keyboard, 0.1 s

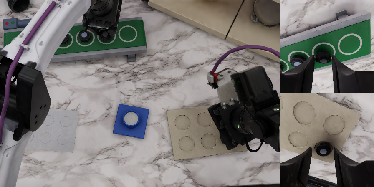R 224 820 212, -17 94 29, 87 0 50, 44. L -76 778 461, 10 95 30, 98 -4 -19, 30. Camera 853, 1 94 35, 100 -1 0

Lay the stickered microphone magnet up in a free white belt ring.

L> x30
